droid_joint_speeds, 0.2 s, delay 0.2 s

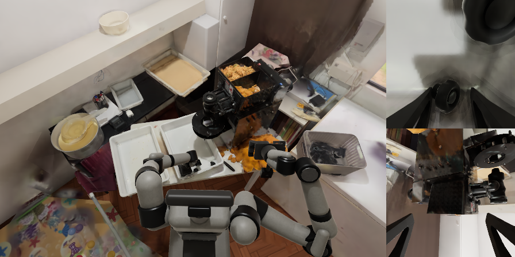R joints 49 77 126 -137 16 -68 -81, 279 -258 561, 77 -3 -63, 2 100 -2, 89. L joints -38 10 -81 -60 20 66 -21, 352 115 23, -10 23 -97, -92 -39 0, 47. Camera -146 0 1324, 54 4 -84, 3 -100 -2

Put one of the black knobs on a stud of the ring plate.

[0.00, 0.00, 0.00, 0.00, 0.00, 0.00, 0.00, 0.01, 0.01, 0.01, 0.00, -0.01, 0.01, 0.00, 0.03, 0.46]
